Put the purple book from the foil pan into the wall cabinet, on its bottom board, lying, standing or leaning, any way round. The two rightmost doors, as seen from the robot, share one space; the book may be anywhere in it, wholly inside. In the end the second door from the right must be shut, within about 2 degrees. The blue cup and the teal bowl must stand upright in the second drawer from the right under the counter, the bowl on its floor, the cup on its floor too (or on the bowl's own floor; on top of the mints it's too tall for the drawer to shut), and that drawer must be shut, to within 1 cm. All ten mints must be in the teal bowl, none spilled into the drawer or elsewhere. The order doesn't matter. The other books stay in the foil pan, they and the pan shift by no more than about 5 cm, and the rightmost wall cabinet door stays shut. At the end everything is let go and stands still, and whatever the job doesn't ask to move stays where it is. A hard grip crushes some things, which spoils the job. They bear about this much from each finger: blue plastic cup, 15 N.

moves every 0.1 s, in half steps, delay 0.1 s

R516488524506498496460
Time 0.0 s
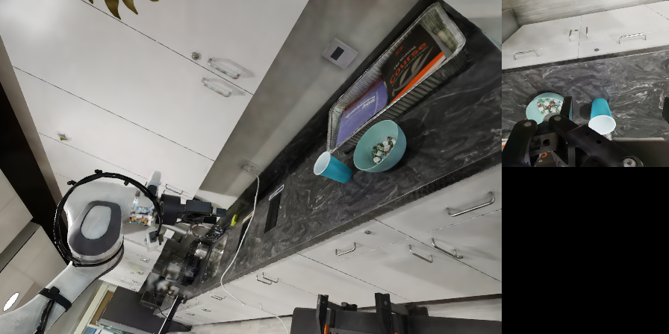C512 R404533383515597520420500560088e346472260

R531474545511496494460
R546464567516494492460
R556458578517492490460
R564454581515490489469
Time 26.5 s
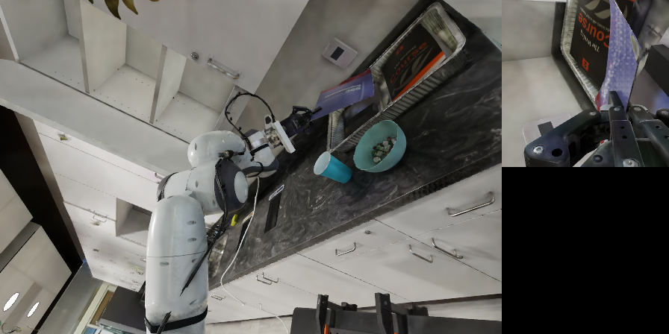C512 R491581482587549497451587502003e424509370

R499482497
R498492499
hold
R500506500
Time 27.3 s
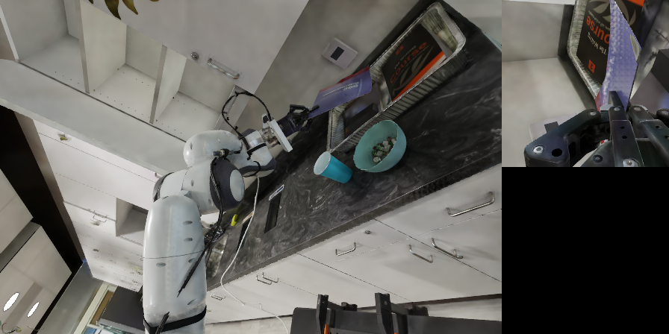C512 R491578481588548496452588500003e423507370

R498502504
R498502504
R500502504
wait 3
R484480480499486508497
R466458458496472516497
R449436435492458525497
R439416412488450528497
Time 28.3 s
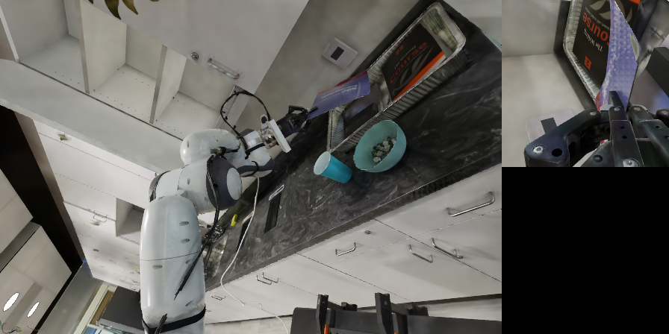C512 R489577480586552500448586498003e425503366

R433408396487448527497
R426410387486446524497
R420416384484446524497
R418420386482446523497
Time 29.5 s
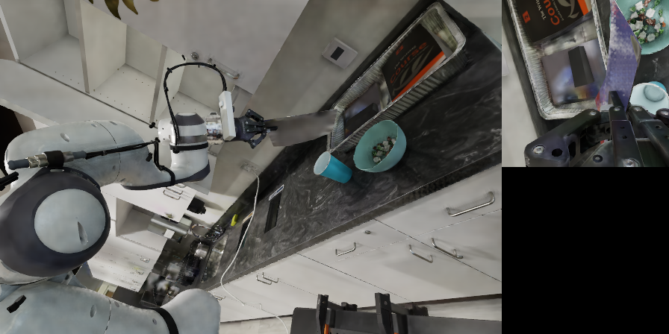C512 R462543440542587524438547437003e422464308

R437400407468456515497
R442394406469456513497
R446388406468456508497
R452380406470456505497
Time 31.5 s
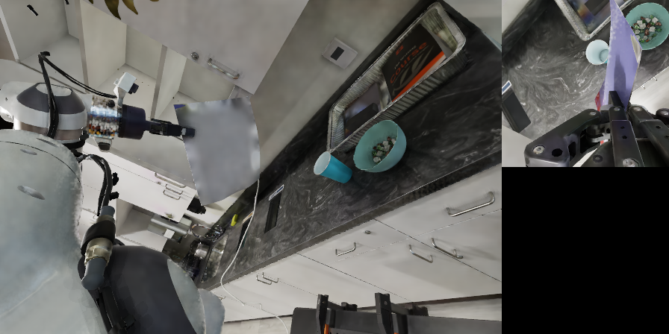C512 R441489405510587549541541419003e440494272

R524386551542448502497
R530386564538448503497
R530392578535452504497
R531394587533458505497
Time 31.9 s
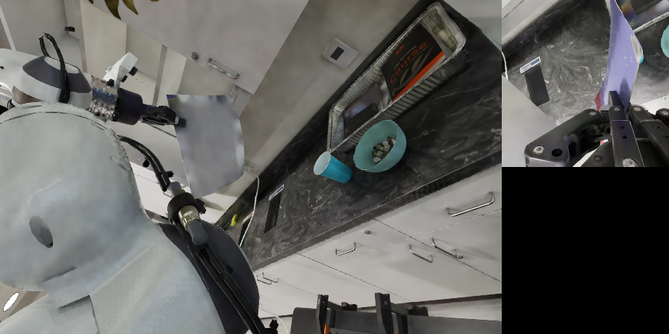C512 R442480413495580560560550438003e447502280

R530398584530466506497e519488579
R527408559526478504497e507484551
R528414548524488504497
R528418538524496504497
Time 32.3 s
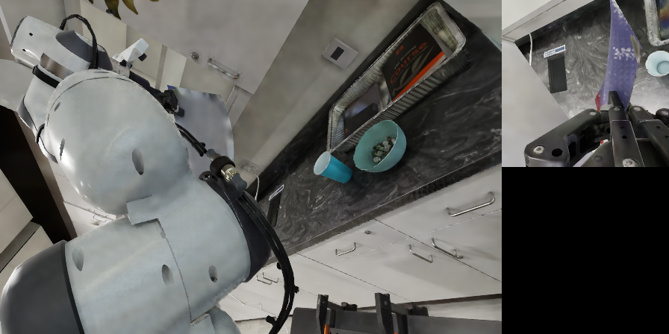C512 R442475426481575563568556453003e451503292

R527418533523500503497
R526422530521502502497
R525424528521502502497
R525428523519502501497
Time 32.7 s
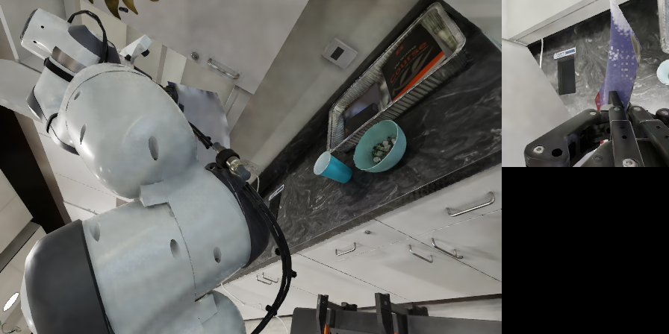C512 R443473431477572565568559458003e452503297

R525428519519502501497
R528430516519504501497
R528430516519504501497
R528430516519504501497
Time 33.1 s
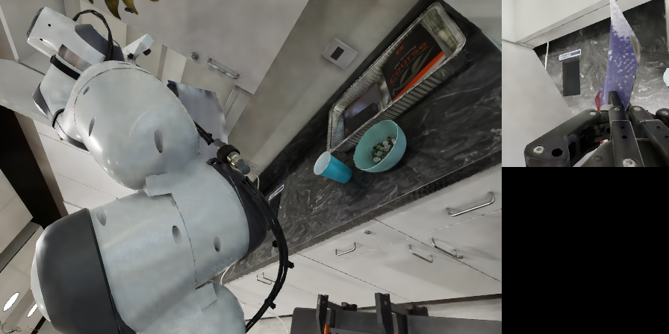C512 R443472435476571566568561460003e452502300

R528432512517504501497
R528434505517506501497
R528436501515506500497
R528436496515506500497
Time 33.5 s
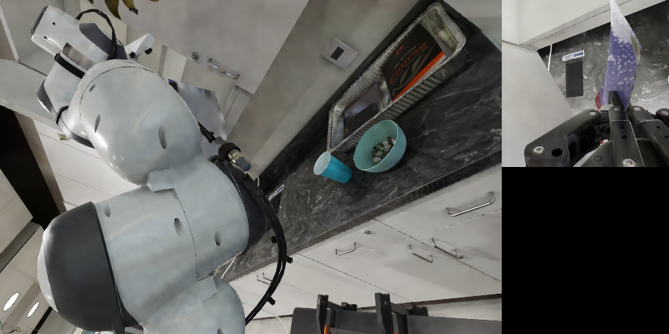C512 R443471437474570567568562461003e452502301

R528436496515506500497
R526436496515506500497
R523446492513506499497
R513462490509504499497
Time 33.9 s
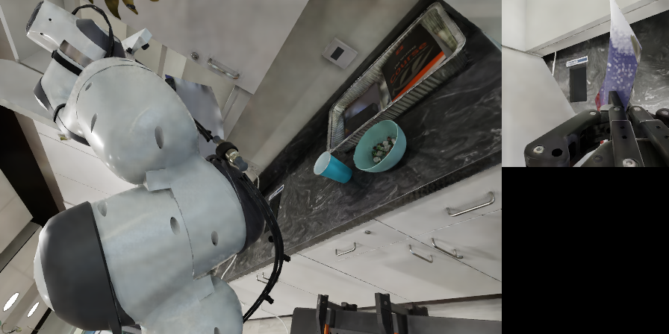C512 R445467438475567570567564463003e452501301

R506480490
R500496494
R499504497
R497506501
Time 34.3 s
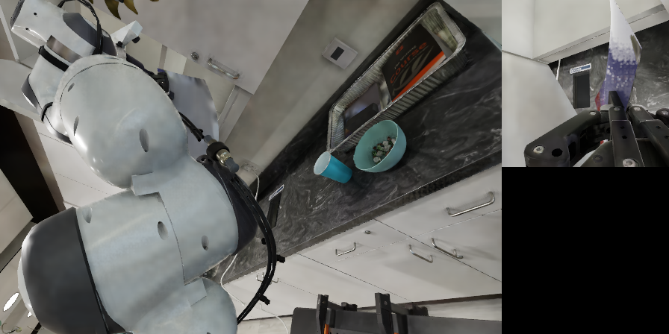C512 R447462437477565572567564463003e451500300

R497508501
R497506501
R497506501
R497506501
R497506501
R498504499
hold
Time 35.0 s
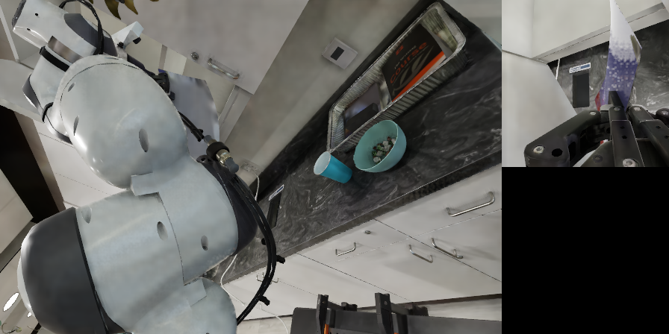C512 R447463437477566572567564463003e451500300

hold
hold
R499490528505506504497
R498480556510512508497
R497472581512516512497
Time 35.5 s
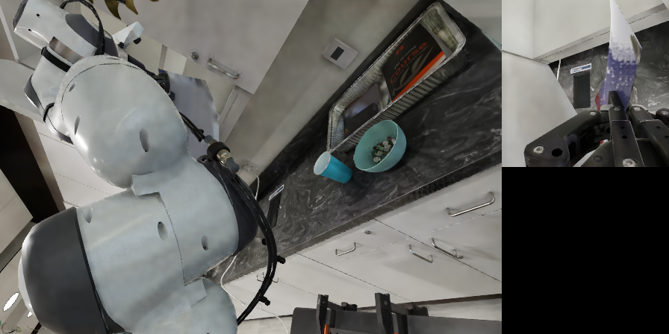C512 R446462438477564573567565464003e451500301

R496474576510516508497
R497474585510520508497
R500468593509524510497
R505464602512528512497
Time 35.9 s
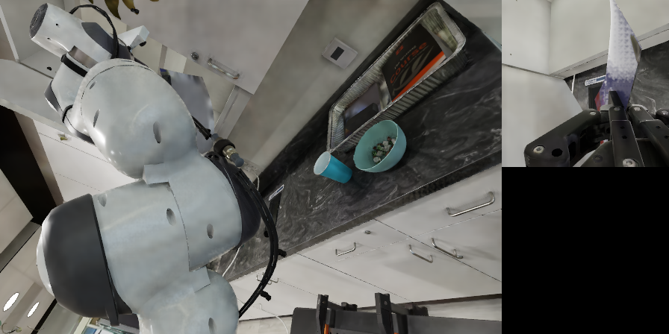C512 R445460448477557578561572466003e452500305

R506468585510524508497
R504472588511526511497
R505476593514528512497
R506478600516532513497
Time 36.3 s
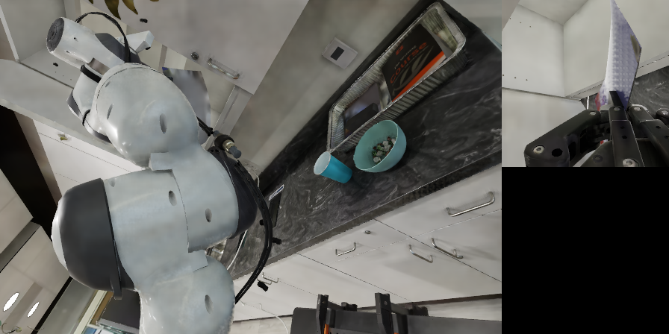C512 R444457460481550584553577466003e451499310

R503488607519532517497
R500496610523534518497e492500560
R499498595519530517497
R496508592523530518497
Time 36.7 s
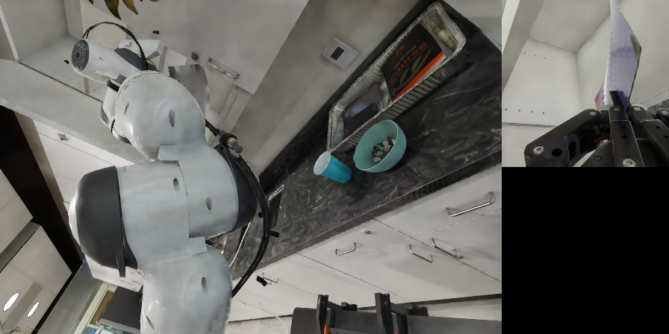C512 R445457474489540591542585468003e451500316

R495514591524530521497
R496510576523526518497
R492520577522526520497
R488524580522528520497
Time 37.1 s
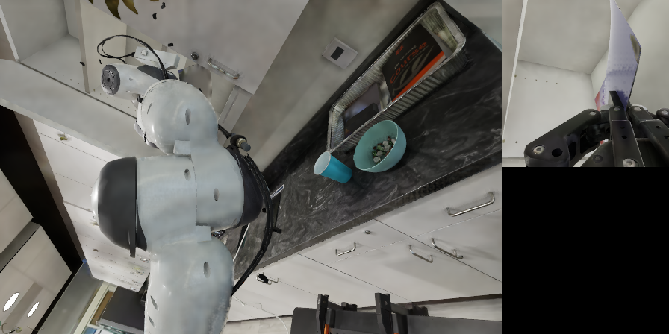C512 R445461485497529596529592473003e451502322

R489522573520526519497
R488530575519524521497
R491530579519522523497
R496532583518524525497
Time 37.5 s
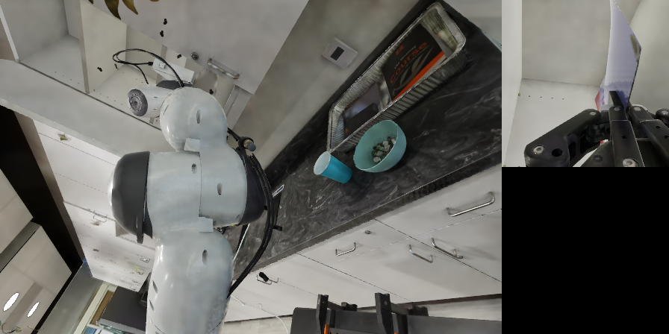C512 R444469495504520598517597480003e450504328

R496540583514520528497
R492544581513516531497
R493548579512512533497
R495534563511510526497
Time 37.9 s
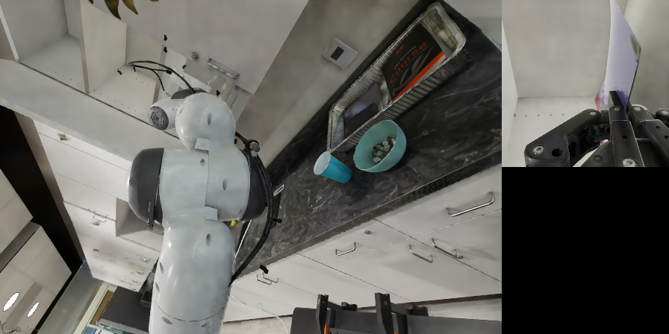C512 R442478504510516598502599484003e449506335

R499530545508508518497
R501526529504506510497
R503520519500506504497
R505516515
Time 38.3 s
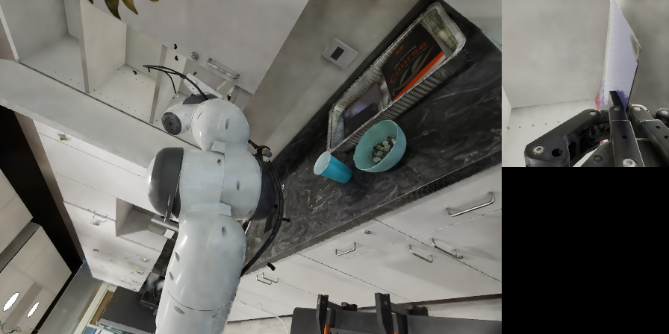C512 R442485509510516598493599485003e448511340

R503518514483506504540
R504524517467506506540
R505530519450506505539
R504526521444508500530
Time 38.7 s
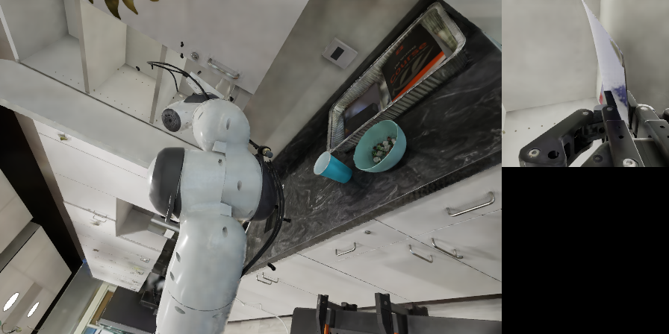C512 R442488510508522597489597479018e448510341

R499524523441506497522
R496526524441506497513
R493526501445506497500
R492524477451506497500
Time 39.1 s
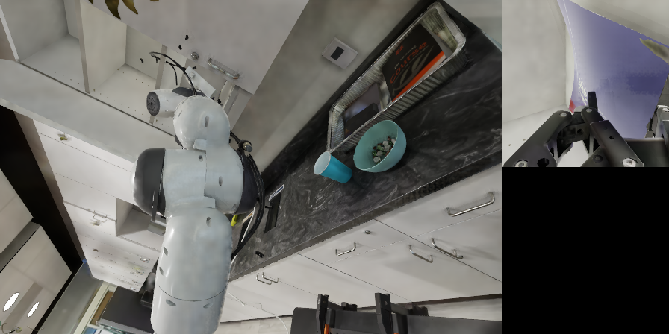C512 R443491511507547588486588455045e444504343

R495518444465504496500
R501512425474504496500
R504514428481504494500
R506520424483504493500
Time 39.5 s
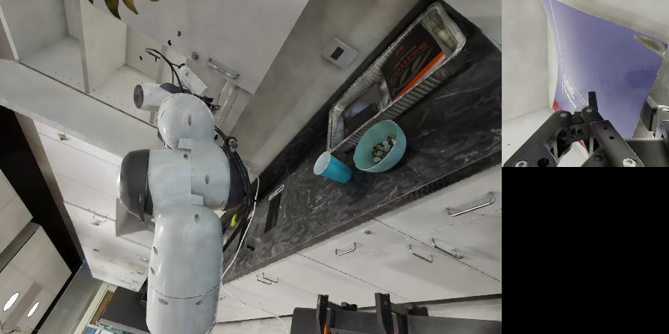C512 R442490506507557582484582444045e443499343

R505522431485504494500
R501522435487504495500
R500522442487504495500
R497524449486504496500
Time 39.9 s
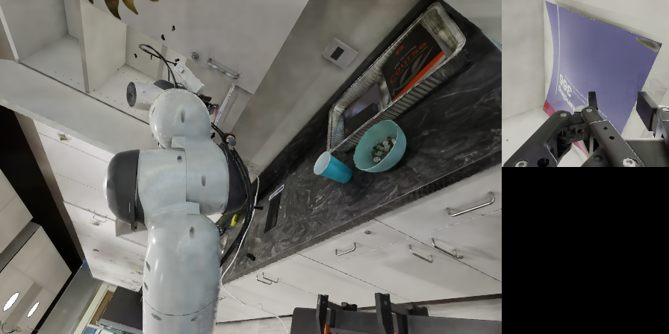C512 R444489498507557582486582444045e446498335

R496524457486506496500
R496524464486506496500
R496524468486506496500
R498522469487506499500
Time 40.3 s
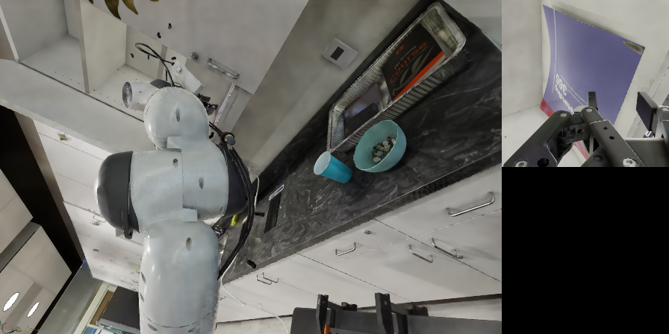C512 R444489493507558581487581444045e447498330

R500522468487506499500
R499522471487506499500
R498524478487506499500
R496524483487506499500
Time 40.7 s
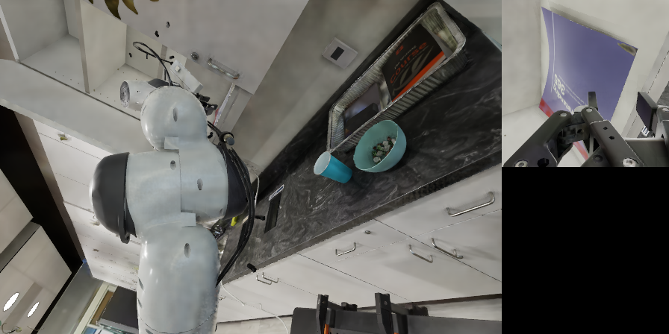C512 R445488490507558581487581443045e448497328

R495526487487506499500
R495524487487506499500
R496524488487506499500
R498518490490506498500
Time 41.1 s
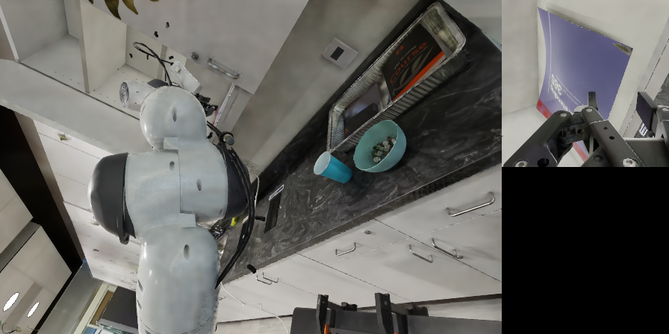C512 R444489489508559580486580442045e448497327

R500512494494504498500
R503506497
R504502500
R506500500
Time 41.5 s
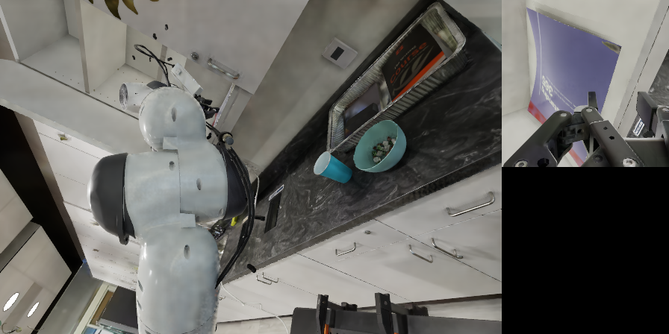C512 R444491488508562578486578439045e448497327

R506498500
R504498500
R504498500
hold
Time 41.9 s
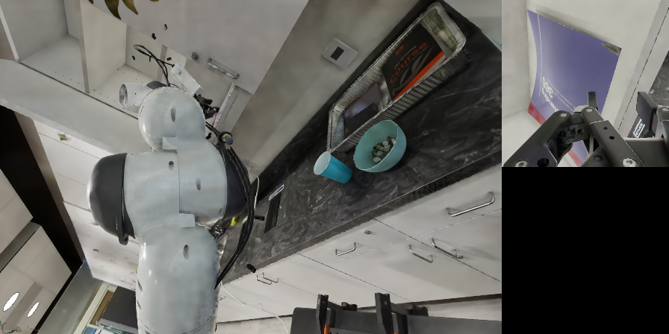C512 R444491488509562578486578439045e448497327

hold
hold
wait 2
R496502472499500502485
R494504441499502502485
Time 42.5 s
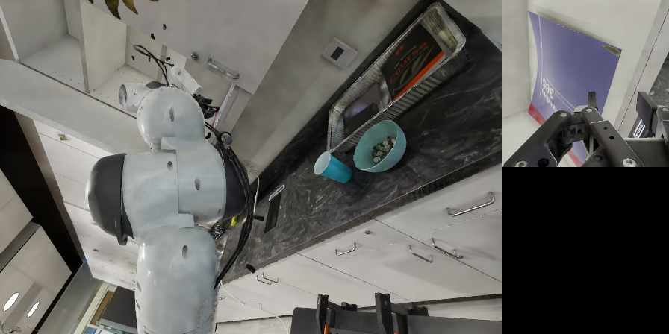C512 R444491488510562578486578440043e448497326

R492504414500502504488
R492502421
R486502414
R479504411500498506500
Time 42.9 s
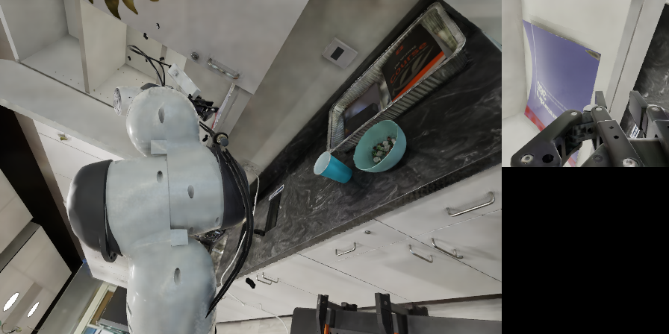C512 R445492479512562578485578440030e449496318

R471504403501496509500
R473502419501496509500
R470502416502496510500
R465502412502496510500
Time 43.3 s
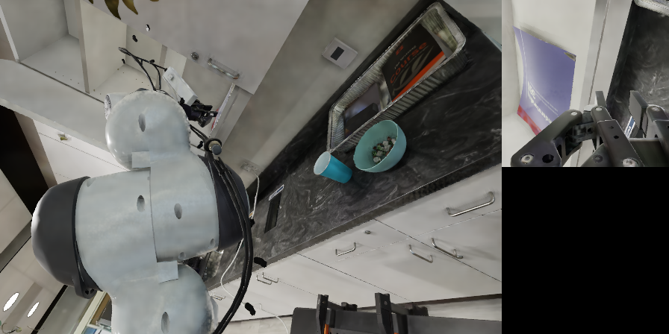C512 R444493467514563577484578439030e450496306

R460500403502496512500
R467496419502494510500
R464494416502496510500
R458496413502496510500
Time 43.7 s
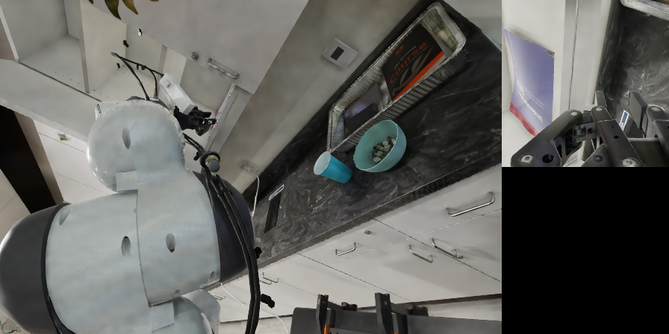C512 R441495455514563576482577439030e450498296

R452496406502498510500
R459492422503496508500
R456492419504498506500
R450494416504498506500
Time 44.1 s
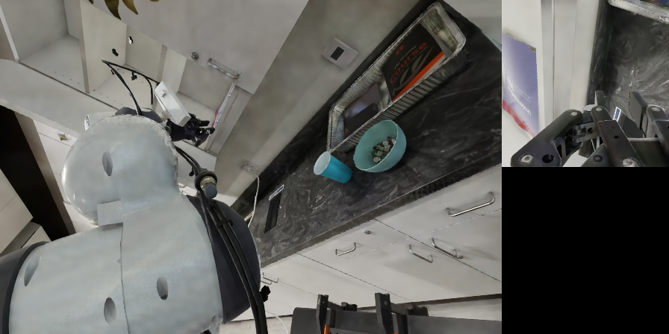C512 R436497445514564575480576439030e448500286

R444494410504500506500
R452490422504500506500
R451490421504500506500
R447492419504500506500
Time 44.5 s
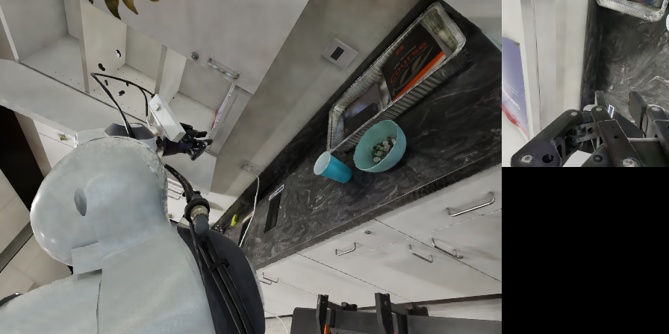C512 R430499434516565574478576439030e446502277

R438494414504500506500
R448490428505500504500e472522436
R446490428505502504500e467520434
R442490426505502504500
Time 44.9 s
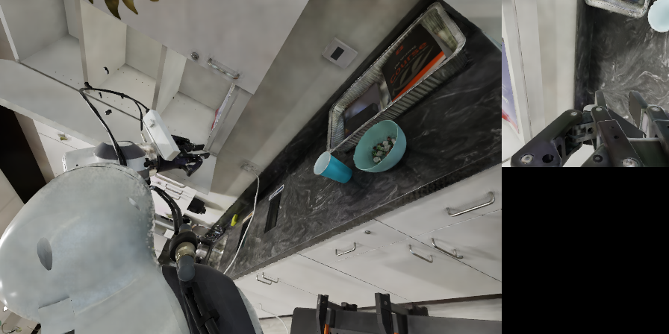C512 R423502424517566573475575438030e442503269

R433490422506502502500
R443486435506502502500
R439488438506502502500e466518447
R433490437506502502500e465516449
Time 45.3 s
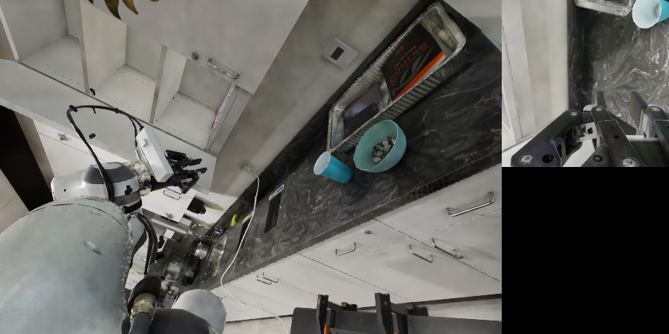C512 R415505416520567572473574439030e437503261

R424492434506504502500
R438488446506504500500
R431490458506504500500
R424492468506504500500
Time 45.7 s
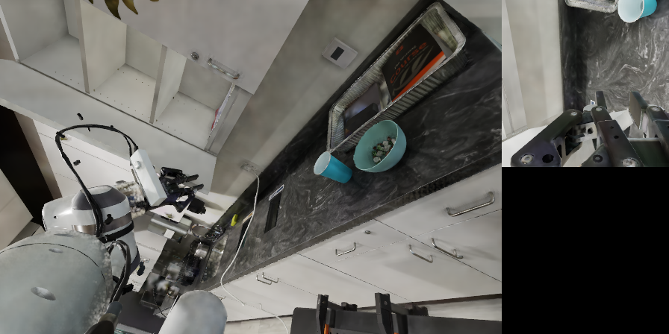C512 R406508409522567571470574439030e432502256

R409492473504504500500
R427488478
R426486502505502498500
R423484524505502498500
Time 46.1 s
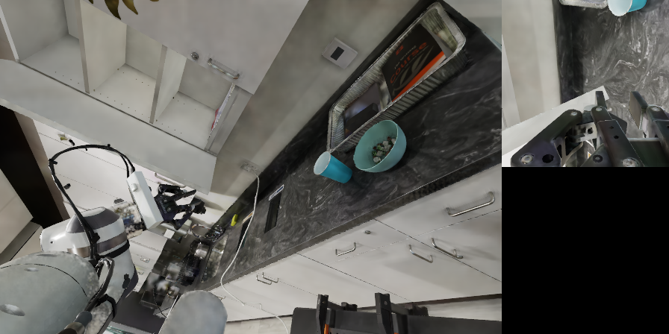C512 R396511405525567570468574441030e430500256

R410486540505502498500e522422587
R420478540e530434588
R423472559506500496500
R433466572508502497500
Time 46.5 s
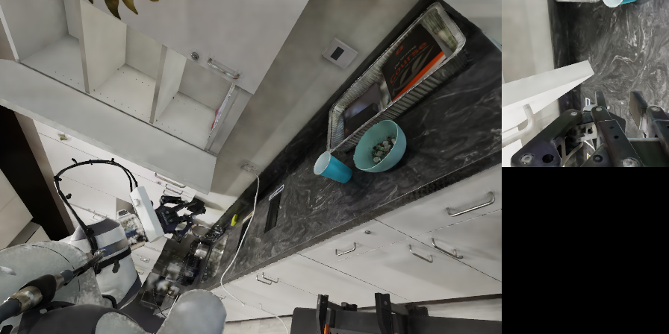C512 R386515408527567569467574441030e431491263

R438464587509504495500e496402620
R451464577506504496500e497422607
R455464587507506494500
R462462597509512495500
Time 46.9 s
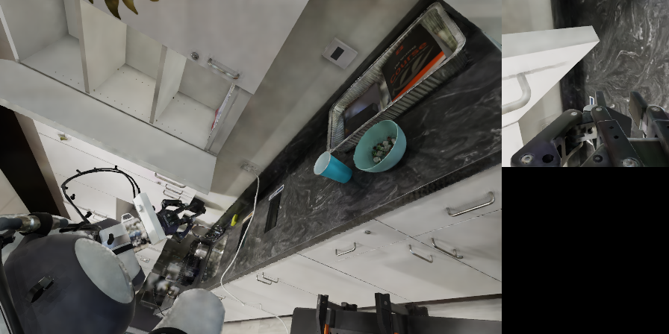C512 R379517416531566569466575443030e431480275

R468460608511516494500
R471458590509512493500e457430597
R494454586510516491500e457438588
R519450584513524490500
